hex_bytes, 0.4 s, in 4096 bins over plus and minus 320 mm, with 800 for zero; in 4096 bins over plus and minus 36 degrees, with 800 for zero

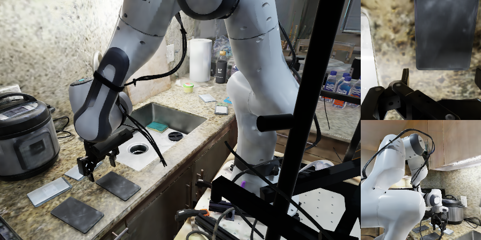R -272 559 652, 2 100 2, -58 3 -81, 89. Camera 577, 0 47 88, 100 0 0

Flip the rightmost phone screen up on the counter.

7FD8037CC7E37ED7FC011
